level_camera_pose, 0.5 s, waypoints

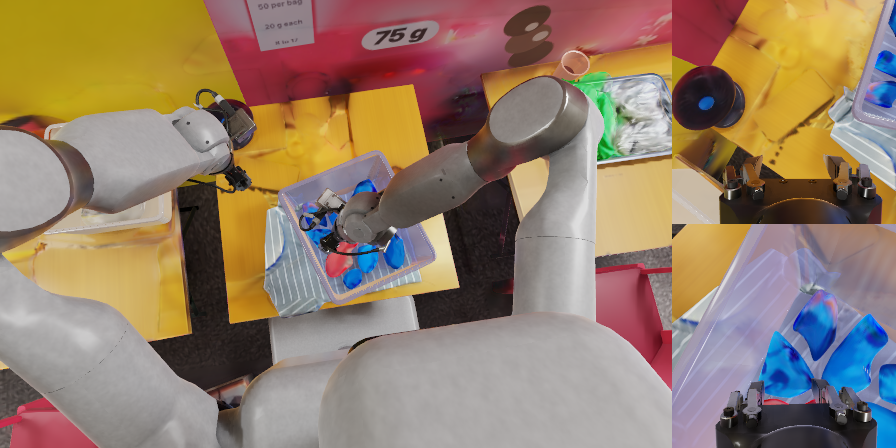R -22 1055 209, -27 96 3, 56 13 82, 49. L -225 882 331, -3 98 20, 66 17 -74, 68. Camera 1129, 0 97 23, 100 0 0
R494764302473596503556513582049 L444721333497598520566517426068

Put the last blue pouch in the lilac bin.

R494767303472596503556513582035 L444721333497598520565517426069
